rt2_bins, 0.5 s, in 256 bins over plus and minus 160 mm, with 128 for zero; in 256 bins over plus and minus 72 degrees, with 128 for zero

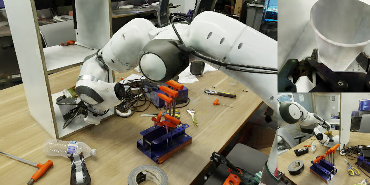R 847 90 52, 82 18 -54, 22 -98 -1, 67. Camera -33 558 634, 62 -65 -45, -72 -69 0

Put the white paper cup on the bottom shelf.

0 128 128 128 128 128 128 49
